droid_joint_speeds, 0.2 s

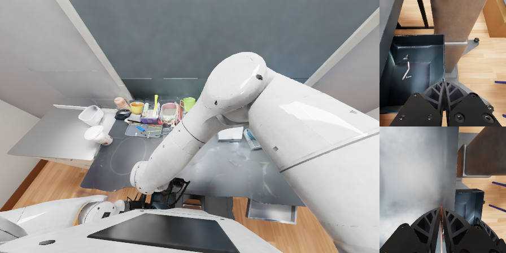R joints -7 -109 -42 -100 -53 -42 36, 117 113 40, -5 -3 -100, -100 0 5, 1. L joints 119 -14 -34 -115 5 6 -8, 6 185 -38, 0 -50 -87, -100 0 0, 2. Camera 91 -18 630, 53 8 -84, 7 -100 -5

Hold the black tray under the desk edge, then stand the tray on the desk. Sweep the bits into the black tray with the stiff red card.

[-0.08, -0.11, -0.01, -0.10, 0.18, 0.13, 0.23, 1.00, 0.00, 0.00, 0.00, 0.00, 0.00, 0.00, 0.00, 1.00]
